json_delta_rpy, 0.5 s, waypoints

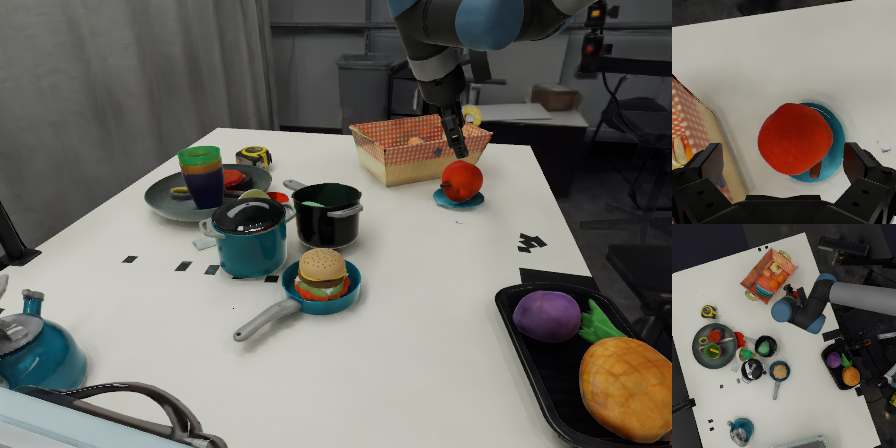R 451 -423 139, -36 -35 -86, -8 93 -35, 85. Camera 507 404 403, 19 -85 -49, -98 -21 -1

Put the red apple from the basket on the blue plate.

{"arm": {"position": {"x": -0.1, "y": 0.3, "z": 2.1}, "rotation": {"roll": -0.4, "pitch": -0.4, "yaw": -0.1}}}
